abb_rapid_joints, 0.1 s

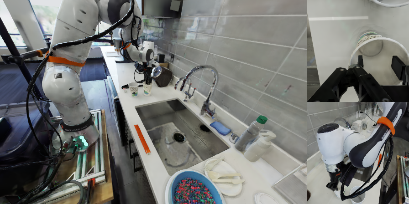R joints 11 28 27 -114 -20 139 49, 484 371 283, 0 0 -100, 0 100 0, 51. Camera 159 -518 746, 33 75 -57, 93 -37 5
MoveAbsJ [11.0,27.8,27.4,-114.0,-19.6,138.7,49.4], vmax, fine, tool0;
g_MoveTo 51.4;

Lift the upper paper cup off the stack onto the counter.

MoveAbsJ [10.9,27.7,27.4,-114.3,-19.6,138.9,49.5], vmax, fine, tool0;
g_MoveTo 30.0;
